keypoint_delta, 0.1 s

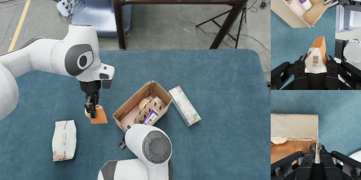R -28 738 130, -23 94 26, -70 3 -71, 5. L -165 704 211, 0 82 -57, -2 -57 -82, 38. Camera 888, -1 92 39, 100 1 0

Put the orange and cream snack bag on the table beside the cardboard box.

R500500500497500497504500504 L503589496507502503502497495
